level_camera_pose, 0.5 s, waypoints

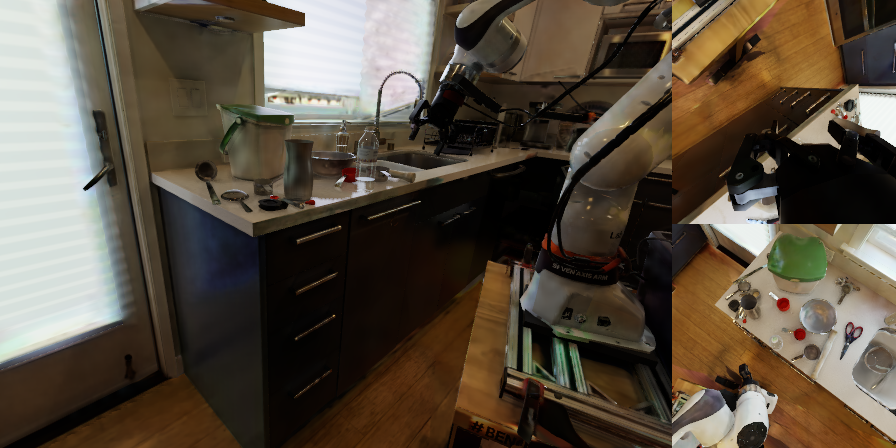R 242 108 903, -38 91 -18, -87 -41 -26, 84. Camera 270, 2 35 94, 100 -6 0
R561527476462591482413459474084

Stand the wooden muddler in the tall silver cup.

R558529505448585496431461561084
